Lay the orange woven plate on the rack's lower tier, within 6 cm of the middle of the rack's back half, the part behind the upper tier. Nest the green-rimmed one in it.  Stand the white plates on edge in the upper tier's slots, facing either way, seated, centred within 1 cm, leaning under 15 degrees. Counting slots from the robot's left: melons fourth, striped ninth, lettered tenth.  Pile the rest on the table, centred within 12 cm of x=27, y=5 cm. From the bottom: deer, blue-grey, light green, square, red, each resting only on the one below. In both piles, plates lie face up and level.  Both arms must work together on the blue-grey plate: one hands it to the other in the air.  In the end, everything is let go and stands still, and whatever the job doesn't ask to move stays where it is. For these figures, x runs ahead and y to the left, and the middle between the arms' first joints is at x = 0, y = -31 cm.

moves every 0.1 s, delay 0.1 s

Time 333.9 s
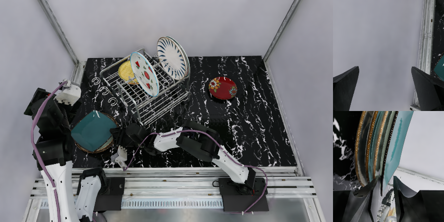C560 R435727352408536518464407502018 L397653346452526584566574514086

R530530492495501491500
R535527492493501489500
R538524492492501488500
R531498494493501492500
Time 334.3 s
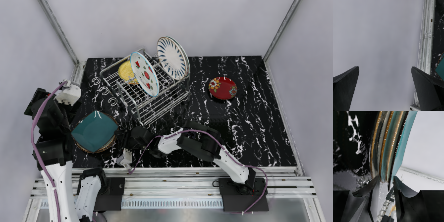C560 R442732350409538518461408501019 L397653346452526584566574514086

R522468496495501496500
R508437499498501502500
R502424500499501504500
R502446500498501502500
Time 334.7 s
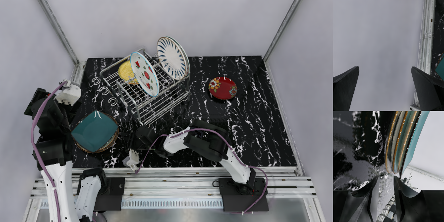C560 R448728349412544517456410504020 L397653346452526584566574514086

R503472499496501499500
R502489500496501498500
R502494500496501498500
R500489500497501500500
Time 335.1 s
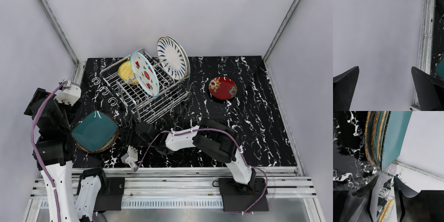C560 R449721348412544517456410504020 L397653346452526584566574514086

R500487501497501501500
R499487501497501501500
R499486501497501501500
R499486501497501502500
